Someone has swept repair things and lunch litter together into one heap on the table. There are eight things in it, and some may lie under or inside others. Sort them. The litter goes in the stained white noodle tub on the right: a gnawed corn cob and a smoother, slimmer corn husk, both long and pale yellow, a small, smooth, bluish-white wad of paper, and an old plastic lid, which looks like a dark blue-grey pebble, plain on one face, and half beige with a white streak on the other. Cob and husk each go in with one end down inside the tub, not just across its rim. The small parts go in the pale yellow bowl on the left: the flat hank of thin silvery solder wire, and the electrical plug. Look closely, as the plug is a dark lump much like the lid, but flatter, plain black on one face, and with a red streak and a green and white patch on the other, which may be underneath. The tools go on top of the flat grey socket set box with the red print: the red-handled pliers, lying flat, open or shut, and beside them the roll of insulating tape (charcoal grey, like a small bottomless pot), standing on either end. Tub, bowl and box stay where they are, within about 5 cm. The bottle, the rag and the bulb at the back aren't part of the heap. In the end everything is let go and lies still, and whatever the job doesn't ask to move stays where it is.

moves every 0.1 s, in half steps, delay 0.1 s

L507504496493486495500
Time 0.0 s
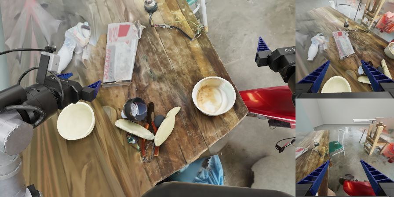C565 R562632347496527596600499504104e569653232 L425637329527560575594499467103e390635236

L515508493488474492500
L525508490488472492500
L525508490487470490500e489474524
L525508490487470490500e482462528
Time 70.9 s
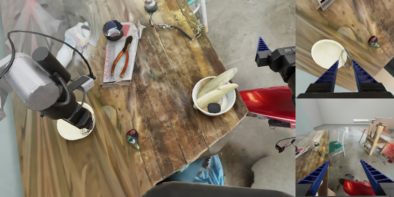C565 R562632347496527596600499504104e569653232 L415658299500600501589501454046e381578250

L436502526
L450518521
L463530515
L479522506
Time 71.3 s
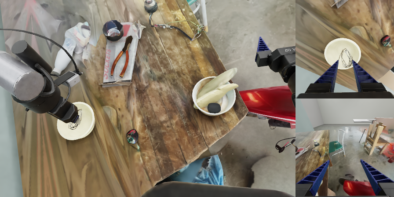C565 R562632347496527596600499504104e569653232 L405661303500600501589500454046e380579249

L491524505e497518503
L497530503e498522504
L497530500
L497514503
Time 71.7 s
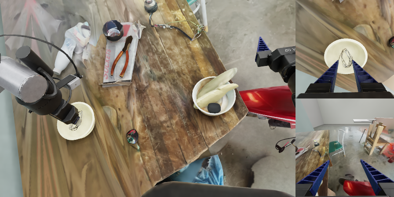C565 R562632347496527596600499504104e569653232 L404667303500600501589500455046e380582249

L500512503
L498516501
L499518498
L497514500
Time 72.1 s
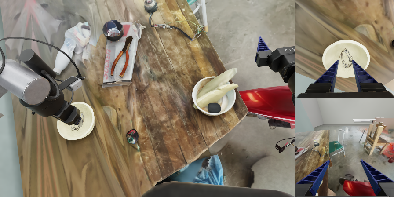C565 R562632347496527596600499504104e569653232 L404669304500600501589500455046e380583250

L498512501
L498512501
L500510500
L500504500500498500514
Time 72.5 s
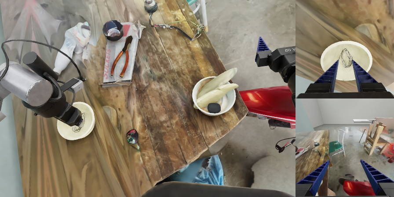C565 R562632347496527596600499504104e569653232 L404672304500600501589500455046e380584250

L498498501500500500512
L498498501500500500510
hold
hold
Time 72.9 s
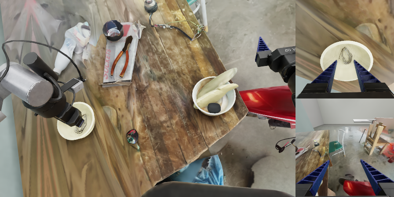C565 R562632347496527596600499504104e569653232 L404672304500600501589500455056e380583250

hold
L501462502
L503428500
L524430501503494500500
L548452492503490500500
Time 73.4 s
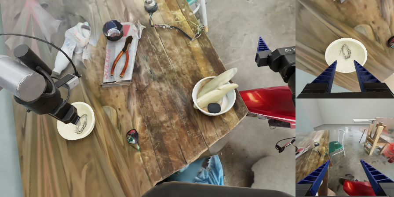C565 R562632347496527596600499504104e569653232 L405661303500600501591501458056e380581250

L563480485500488500500
L569500483500486500500
L569508483500486500500
L567508484500486500500
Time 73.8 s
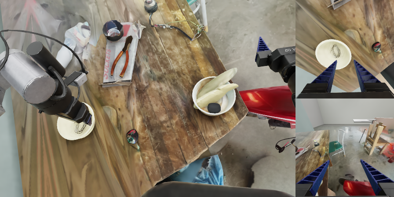C565 R562632347496527596600499504104e569653232 L419659300500600501595501469056e382581253

L569508483500486500500
L566508482500488500500
L566508482500486500500
L566508482500486500500
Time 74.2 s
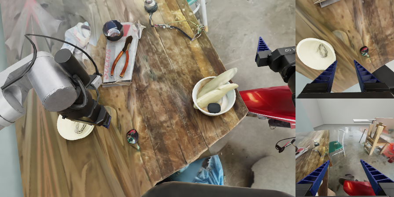C565 R562632347496527596600499504104e569653232 L433661297500600501598500482056e385584258

L560508485500488500500e523526531
L536504491501494502500e515520521
L532504492500494500500
L532504492500492500500
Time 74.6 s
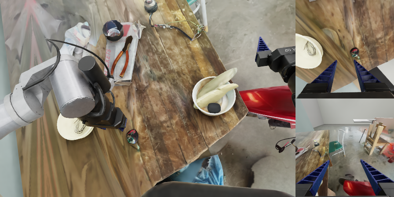C565 R562632347496527596600499504104e569653232 L442662294500600501599501490056e389588263

L532504492500496500500
L523504494501496502500
L519502495
L516502495500498500500
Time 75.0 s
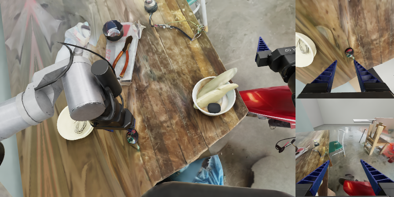C565 R562632347496527596600499504104e569653232 L448663293499600501600501494056e391589266

L513502497
L512502498500498500500
L509502498e507490505
L509502498500498500500e507488505
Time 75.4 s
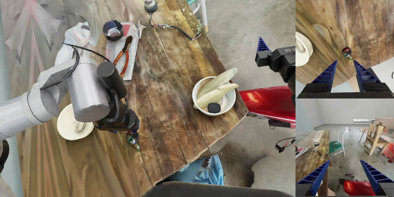C565 R562632347496527596600499504104e569653232 L450663292500600501600501495056e393590268

L510500497500496500500
L509500498
L504500499
hold
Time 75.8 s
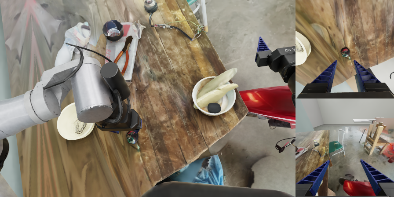C565 R562632347496527596600499504104e569653232 L452663292499600501600501497056e394589268

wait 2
L500526500
L500550500
L497554497
L499546498
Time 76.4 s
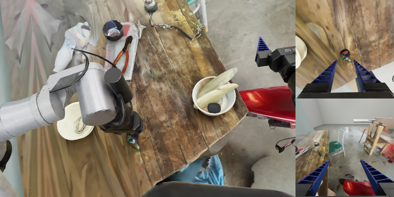C565 R562632347496527596600499504104e569653232 L452670292500600501600500497056e394592269

L498538501
L499534498
L497524500
L497516500
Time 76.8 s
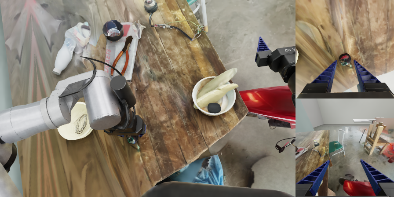C565 R562632347496527596600499504104e569653232 L452677292500600501600500497056e394595269

L498508501501500502460
L500504500500500500460
L500500500500500500460
L500500500500500500460
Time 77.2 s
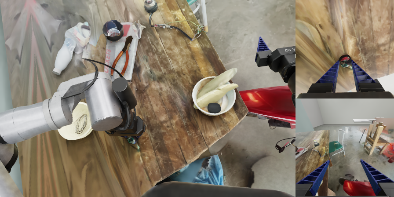C565 R562632347496527596600499504104e569653232 L452678292499600501600501497040e394595269

L498500501500500500460
L498500501500500500460
L498470501
L500440500
L502420506
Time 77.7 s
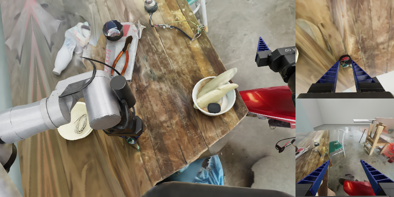C565 R562632347496527596600499504104e569653232 L452672292499600500600501497040e394593269

L503418503
L501450504
L500484503
hold
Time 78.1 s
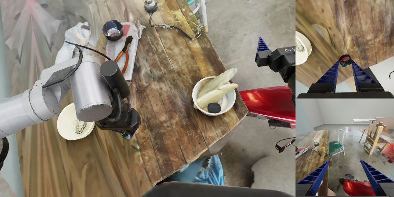C565 R562632347496527596600499504104e569653232 L452662292499600501600501497040e393587267

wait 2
L471498506
L442494514
L436494516
L436494516
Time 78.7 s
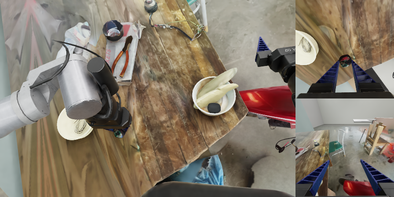C565 R562632347496527596600499504104e569653232 L443661294499600501600501496040e389585263

L433496516
L431496517
L434494518
L433494519
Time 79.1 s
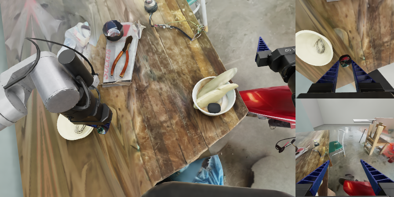C565 R562632347496527596600499504104e569653232 L429660297499600501600501496040e384582256

L433494516
L431496517
L430496519
L431498517
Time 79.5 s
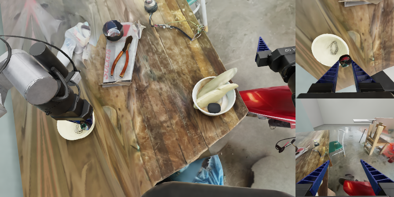C565 R562632347496527596600499504104e569653232 L415658301499600501600501496040e381580251

L445514514
L456530510
L474524503
L488524502
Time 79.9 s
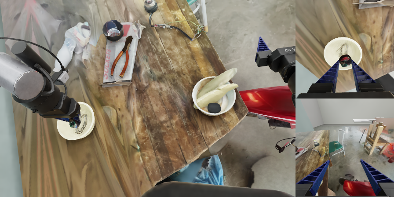C565 R562632347496527596600499504104e569653232 L406662303500600500600500497040e380580249

L495530504
L494534499
L496520501
L497516500
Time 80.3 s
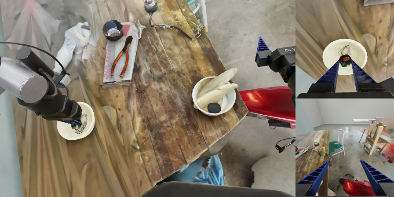C565 R562632347496527596600499504104e569653232 L405667303500600501600500497040e380582249

L498516501
L497518500
L498514501
L498512501
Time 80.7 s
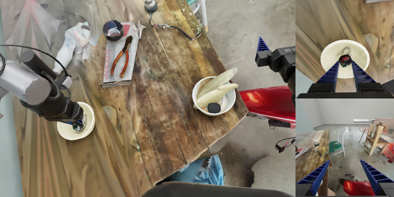C565 R562632347496527596600499504104e569653232 L405670303500600501600500497040e380583250

L498512501
L498512501
L497506500500500500514e497512497
L498500501500500500512e497510497
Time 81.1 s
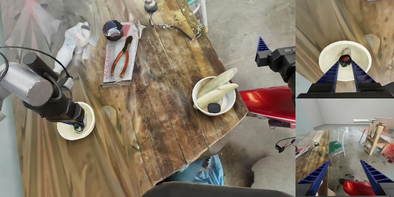C565 R562632347496527596600499504104e569653232 L405672303500600501600500496041e380584250

L498500501500498500510
hold
hold
hold
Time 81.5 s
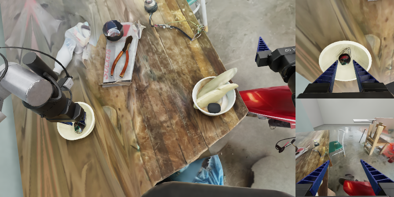C565 R562632347496527596600499504104e569653232 L405671303499600500600501497051e380583249

hold
L500476500
L500450500
L503426503
L504418502
L503420503
